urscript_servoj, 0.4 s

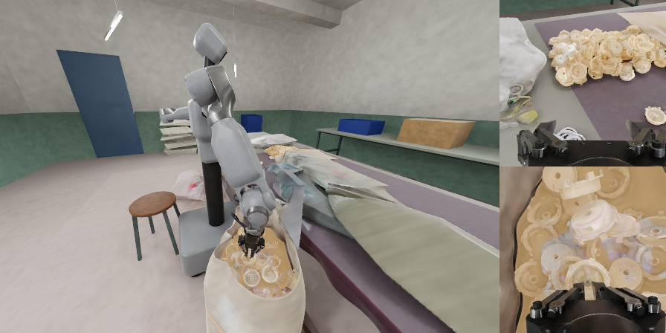R joints -11 -20 -90 79 22 26 -35, -6 -647 -77, -2 19 -98, 88 -46 -11, 10. L joints 136 -50 -109 -124 -56 33 49, 297 425 228, 72 -36 -59, -42 -91 4, 88. Camera -176 -1035 471, 38 85 -37, 91 -40 1
servoj([-0.1901, -0.3498, -1.5755, 1.3733, 0.3837, 0.4568, -0.6058]) # right
rq_move(226) # right
servoj([2.3797, -0.8673, -1.9083, -2.1588, -0.9784, 0.5679, 0.8558]) # left
rq_move(0) # left

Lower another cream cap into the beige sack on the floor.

servoj([-0.1870, -0.3335, -1.5907, 1.3591, 0.3939, 0.4585, -0.5966]) # right
rq_move(193) # right
